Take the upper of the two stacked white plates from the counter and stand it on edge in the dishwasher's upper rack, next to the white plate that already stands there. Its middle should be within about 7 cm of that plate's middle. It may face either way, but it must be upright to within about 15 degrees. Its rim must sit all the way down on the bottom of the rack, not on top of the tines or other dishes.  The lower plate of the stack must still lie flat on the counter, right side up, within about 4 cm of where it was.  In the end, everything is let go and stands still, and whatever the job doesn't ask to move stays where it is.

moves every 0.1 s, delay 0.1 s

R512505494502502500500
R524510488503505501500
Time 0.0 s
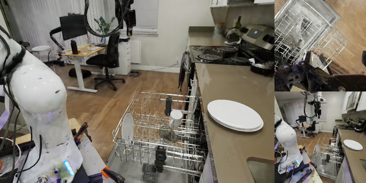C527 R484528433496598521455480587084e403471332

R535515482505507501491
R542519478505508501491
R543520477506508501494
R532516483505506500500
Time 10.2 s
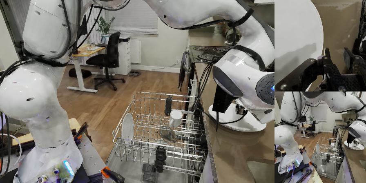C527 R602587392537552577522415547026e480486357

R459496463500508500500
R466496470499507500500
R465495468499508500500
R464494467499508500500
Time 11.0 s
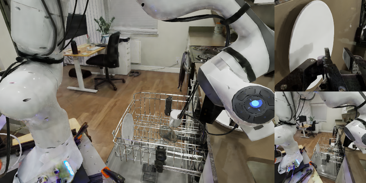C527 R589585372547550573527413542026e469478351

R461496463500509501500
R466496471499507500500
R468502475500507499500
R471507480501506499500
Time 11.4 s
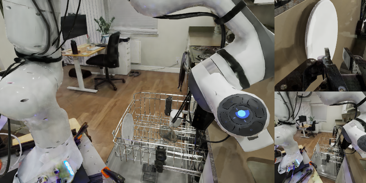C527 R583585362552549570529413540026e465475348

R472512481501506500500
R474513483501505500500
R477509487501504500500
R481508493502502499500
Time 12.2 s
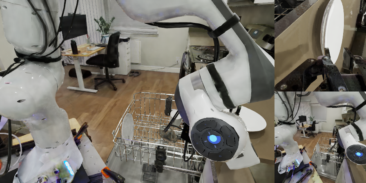C527 R577590356557546568529411536026e464475346

R490515500
R491513499
R491510499
R492506500
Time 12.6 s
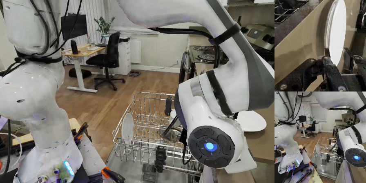C527 R577593356557545568529411535026e466476346

R492503500
R492503500
R492503500
R493503500
R494502500
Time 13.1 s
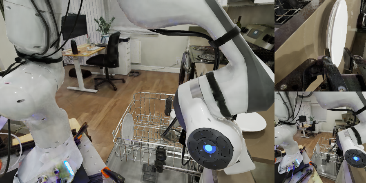C527 R576594356557546568529411535026e466476346

R496500500
R497498499
R498497500
R499497500
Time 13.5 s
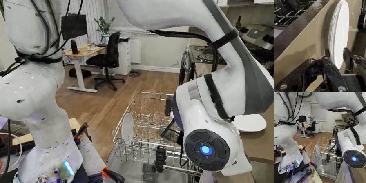C527 R575595356557546568530411535026e466476346

R499497500
R500498500
hold
hold
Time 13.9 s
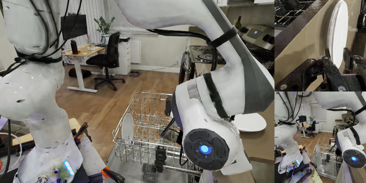C527 R575594356557546568529411535026e466475346

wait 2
R506504505
R513507510
R518511515
R521514518
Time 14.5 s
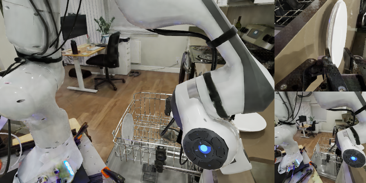C527 R575593357558544568529410534026e466476346

R522516516
R521517514
R520516511
R518515510
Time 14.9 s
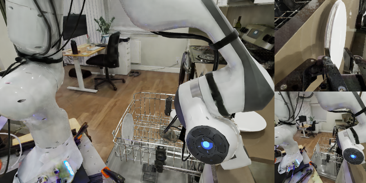C527 R579595361558544569529410534026e468477347

R516513508
R515513508
R515513509
R516513510
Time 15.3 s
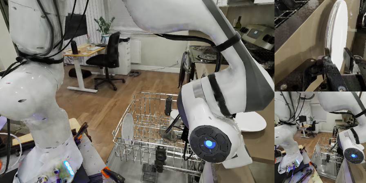C527 R580596362558544569529410534026e470478348

R515513509
R513512507
R511511505
R510510504
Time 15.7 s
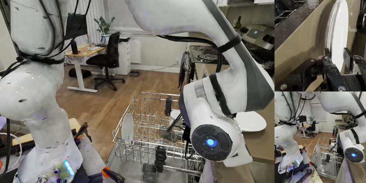C527 R582597364558544569529410534026e472479349

R510510504
R508509504
R506507503
R503504501
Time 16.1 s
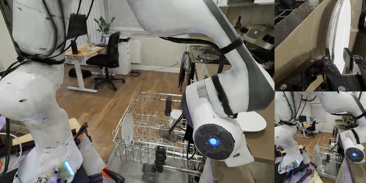C527 R584600365557546568529411535026e473480349

hold
R500498499
R499497499
R499497499
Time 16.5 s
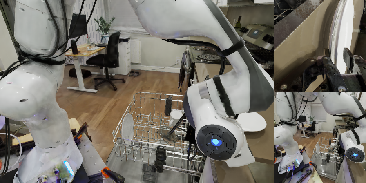C527 R585600365557546568529411536026e474481350

R498497499
R498498499
R498498499
R498498499
R498498499
R498498499
R498498499
R498498499
R498498500
R498498500
R498499500
R498500500
hold
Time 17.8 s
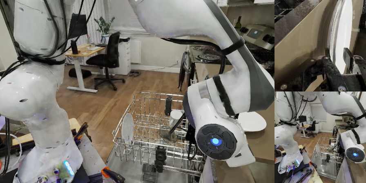C527 R584600365557546568529411535026e474481350

hold
hold
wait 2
R500500501501500499474
R500500501501500500474
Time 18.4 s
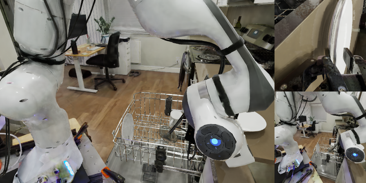C527 R584600365557546568530411535023e474481350

R500500501501500499477
R500499501501500499487
R501499501500500499493
R501499501500500499493
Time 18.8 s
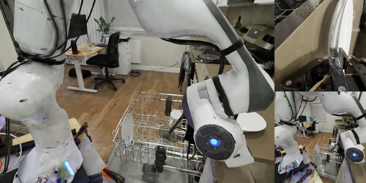C527 R584600365558546568530411535007e474481350

R501499501500500499493
hold
hold
hold
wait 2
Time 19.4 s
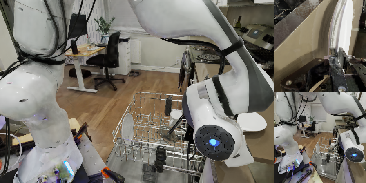C527 R584600365558545568529411535007e474481350

hold
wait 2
R500486500
R500472500
R490454505500501502493
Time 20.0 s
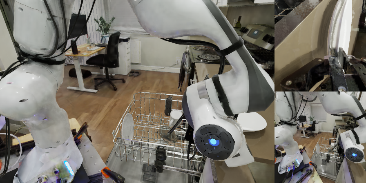C527 R585598365558545568528411535007e471479349

R479439509499502505493
R463434518498504508493
R451433527498506509493
R457450523499505507493
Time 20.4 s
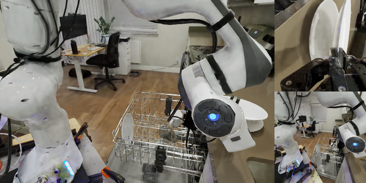C527 R580584368558549565534413536007e459473349

R456464524499505507493
R458476522499505508493
R458482523498506510493
R469484519499505508493
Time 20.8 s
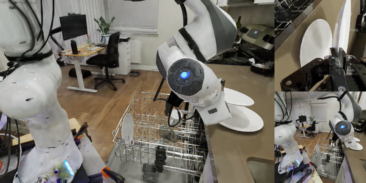C527 R567577375558554561541416536007e443467348

R469482521499505508493
R469481522499506508493
R465481525498507509493
R473481520499506506493
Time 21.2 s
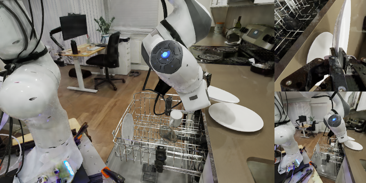C527 R558575382555560557550421535007e433466347

R471480522499506506493
R470480522499507507493
R466480525498508508493
R474480520499506506493
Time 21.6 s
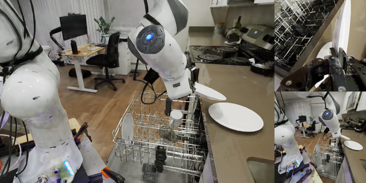C527 R549573389553566553558426535007e423466346

R473479522499506505493
R472478522499507505493
R468478525499508506493
R475480521499507504493
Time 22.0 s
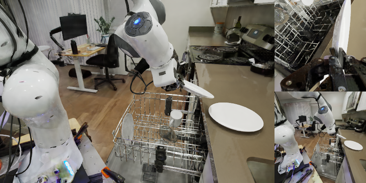C527 R539571396550572549565432534007e415467345

R474479522500507504493
R473478522499508505493
R470477524499509506493
R477479519499508504493
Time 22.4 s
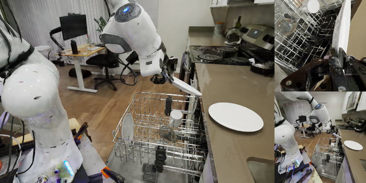C527 R530569404547576544571437532007e405469346

R475480520500508505493
R473481521499509506493
R469480525499509508493
R477481520499508505493
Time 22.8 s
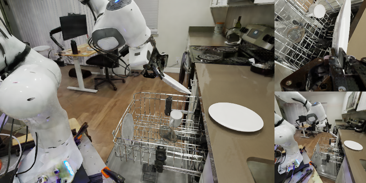C527 R521568411543581540577444530007e393473349

R476485520499509506493
R474491521498511508493
R471495524497511510493e469521519
R472502526496513512493e477516522
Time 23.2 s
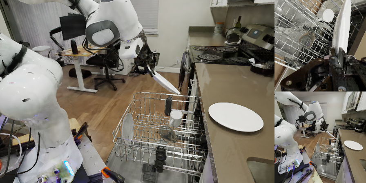C527 R511569416538586534584453525007e384478353

R474506527496514513493
R482504525496512511493
R486510524497512512493
R489516524497513513493
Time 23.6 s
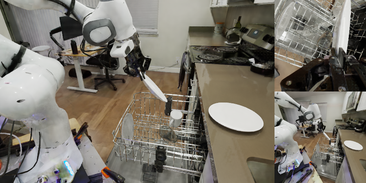C527 R501576420530592525592466518007e381480358

R492516523498512513493
R492520526497512514493
R491523528497512515493
R492520529498511514493
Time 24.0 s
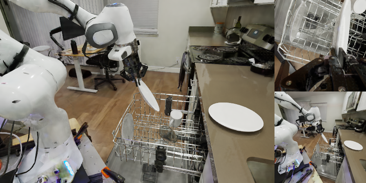C527 R496586422520597517597479508007e385479364

R491523530498511515493
R490525531498512516493
R491521530499511514493
R490523532499511515493
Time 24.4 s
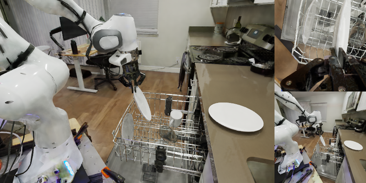C527 R491597425507599510600493498007e395475369

R489524533499512516493
R491521533499511515493
R493519533500510514493
R495515534501509512493
